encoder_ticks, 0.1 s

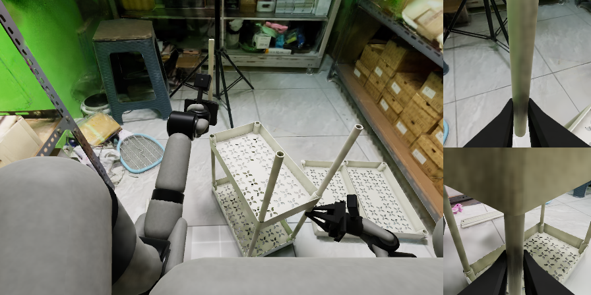R joints 25 41 4 -87 32 -35 -77, 381 -204 225, 36 93 -7, 93 -36 0, 14. L joints -1 1 -8 -113 -3 49 -11, 665 100 400, 87 -25 -42, -27 -96 0, 14. Torso joints 99. Base. Camera 64 62 827, 70 -1 -72, 0 -100 1
2330,2513,2091,1062,2415,1654,1169,14,2034,2056,1963,760,2008,2602,1927,14,99,0,0,2048

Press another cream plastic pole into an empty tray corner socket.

2330,2513,2091,1062,2415,1654,1169,0,2033,2050,1940,766,2006,2579,1926,0,99,0,0,2048
